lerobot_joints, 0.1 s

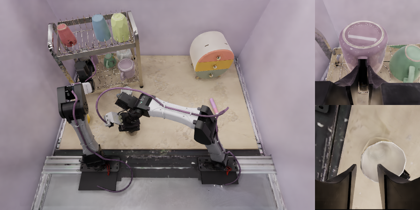R joints 67 119 110 -56 -19 -36, 155 148 138, -14 49 -86, 95 30 1, 36. L joints 12 121 72 44 0 1, 588 430 145, 97 21 -9, 21 -98 -2, 13. Camera -169 15 954, 49 -1 -87, 0 -100 1
{"right_j1.pos": 67.1, "right_j2.pos": 119.1, "right_j3.pos": 109.9, "right_j4.pos": -55.8, "right_j5.pos": -18.5, "right_j6.pos": -36.4, "right_grip.pos": 41, "left_j1.pos": 12.2, "left_j2.pos": 120.5, "left_j3.pos": 71.5, "left_j4.pos": 44.3, "left_j5.pos": 0.0, "left_j6.pos": 1.2, "left_grip.pos": 15}

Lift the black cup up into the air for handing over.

{"right_j1.pos": 67.8, "right_j2.pos": 118.4, "right_j3.pos": 102.2, "right_j4.pos": -45.9, "right_j5.pos": -18.3, "right_j6.pos": -35.2, "right_grip.pos": 41, "left_j1.pos": 12.4, "left_j2.pos": 120.5, "left_j3.pos": 71.4, "left_j4.pos": 43.9, "left_j5.pos": 0.1, "left_j6.pos": 1.2, "left_grip.pos": 0}
